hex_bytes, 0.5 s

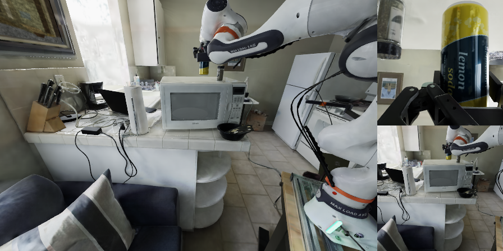R 93 -29 887, -1 47 88, -100 2 -2, 58. Camera 403, 1 41 91, 100 -1 0

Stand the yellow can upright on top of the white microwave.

8AC80B9517F880F805CA4
